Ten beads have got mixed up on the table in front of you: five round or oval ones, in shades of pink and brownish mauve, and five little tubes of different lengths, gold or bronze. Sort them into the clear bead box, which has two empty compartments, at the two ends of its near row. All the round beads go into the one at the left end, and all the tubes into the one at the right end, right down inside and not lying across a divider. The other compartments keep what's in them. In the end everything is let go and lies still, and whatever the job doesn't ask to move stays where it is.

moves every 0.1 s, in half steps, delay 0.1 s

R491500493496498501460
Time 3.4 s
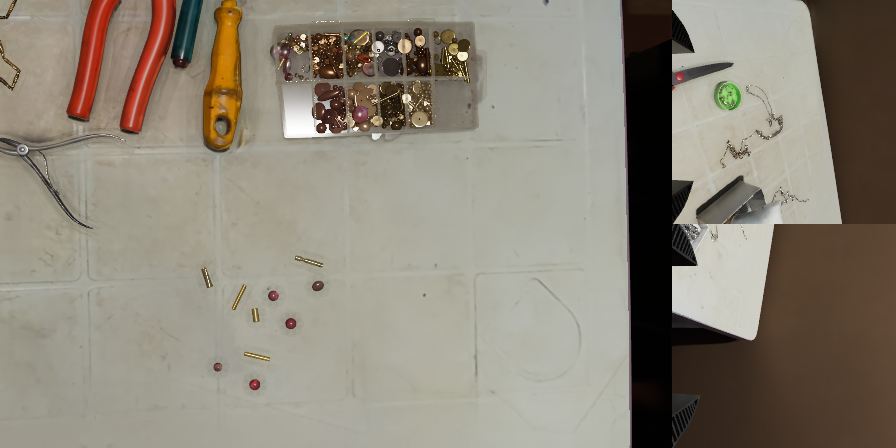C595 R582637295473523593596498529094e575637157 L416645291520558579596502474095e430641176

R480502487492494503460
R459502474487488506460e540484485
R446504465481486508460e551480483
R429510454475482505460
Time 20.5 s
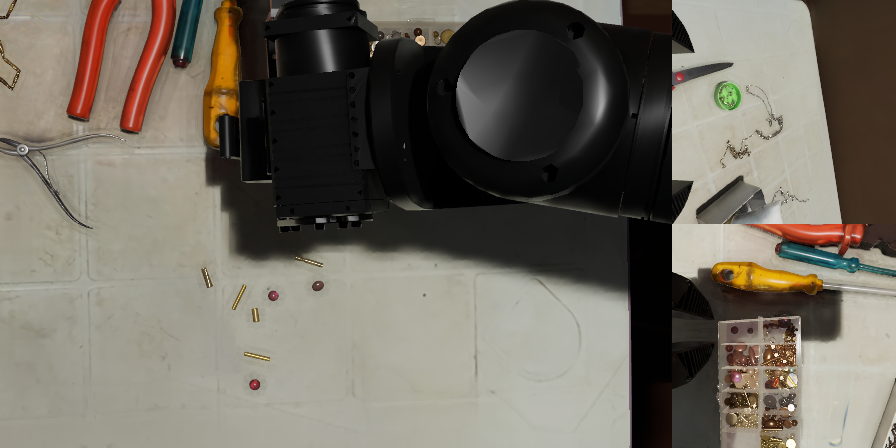C595 R509672259499600500600501506018e587580240 L416645291520558579596502474095e430641176

R521504386e542526473
R520508400e529526478
R513510419
R510514455
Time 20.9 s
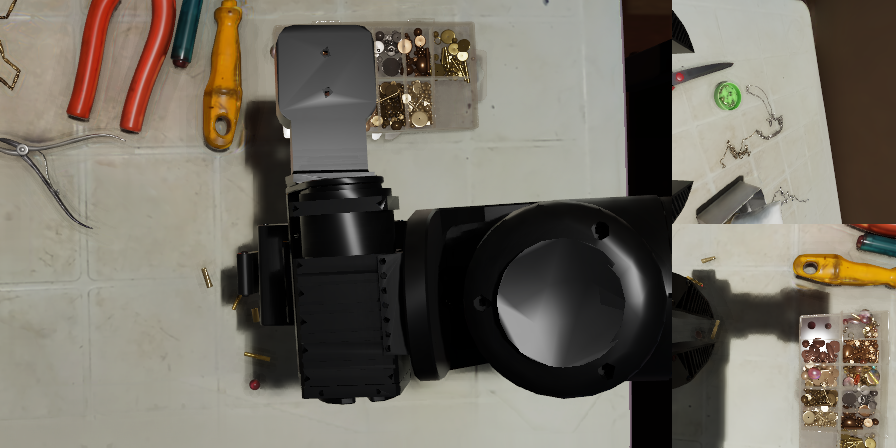C595 R512672241499600501600501506018e593584236 L416645291520558579596502474095e430641176

R510518473
R508512489
R505506493e496492503
R505504495e495492505
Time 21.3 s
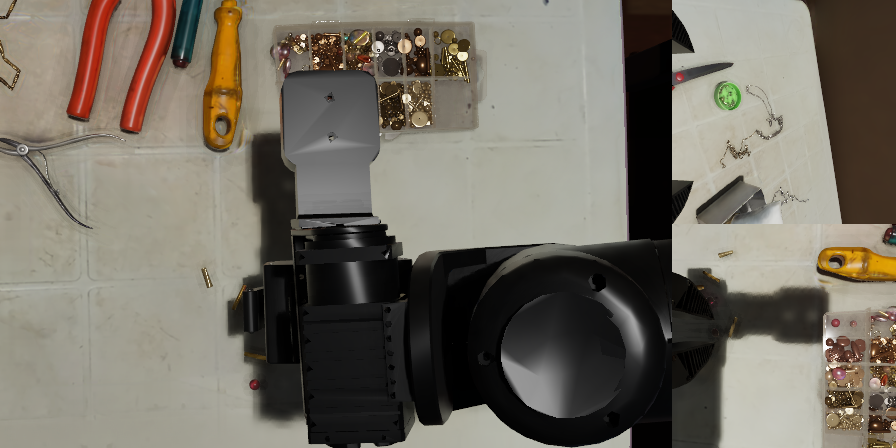C595 R513674237499600500600501506018e594585235 L416645291520558579596502474095e430641176

R507502495
R505502495
R505502495
R504502497
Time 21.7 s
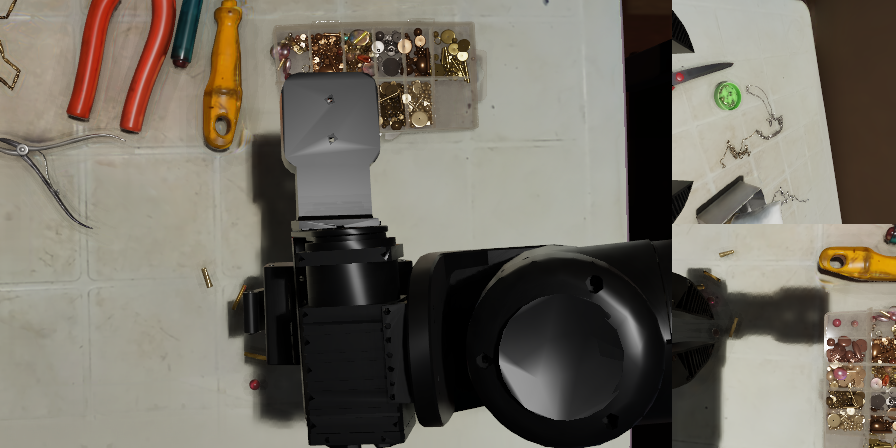C595 R513674236499600500600501506018e594584235 L416645291520558579596502474095e430641176

R502502498
hold
hold
R500512498
R498524498
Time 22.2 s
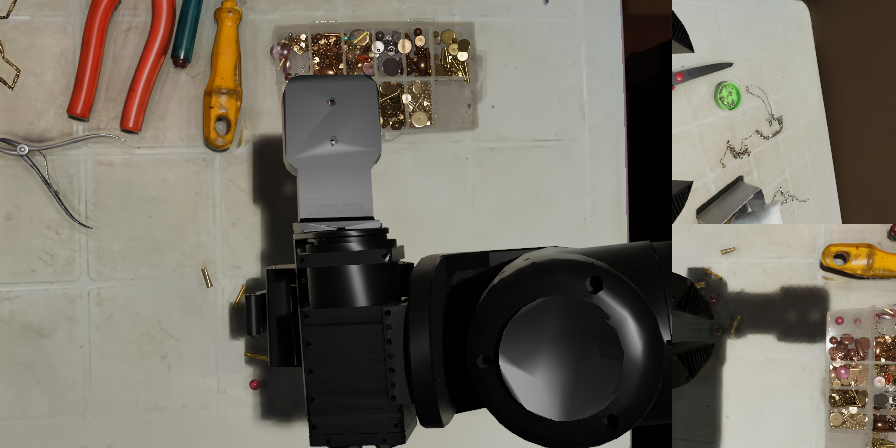C595 R513675236500600500600500506018e594584235 L416645291520558579596502474095e430641176

R498530498
R498528498
R500520498
R500514498
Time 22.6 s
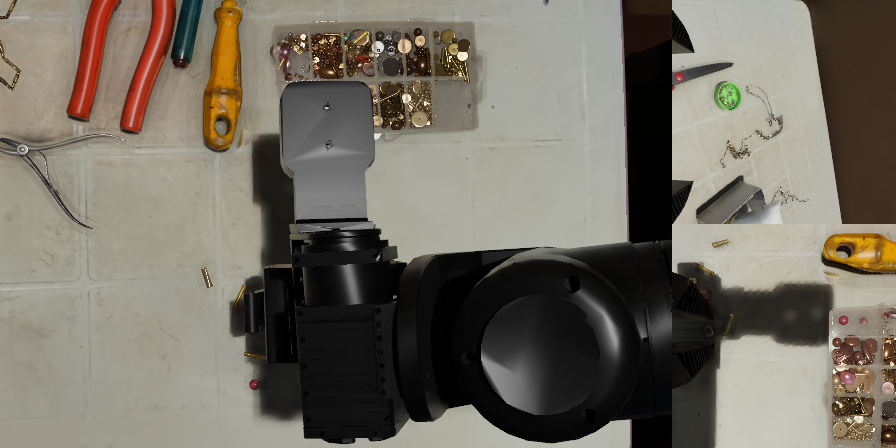C595 R513679236500600499600500506018e593586235 L416645291520558579596502474095e430641176

R500508500e491494507
R498506500e491492507
R500502502502500498482
R500502500502500498482
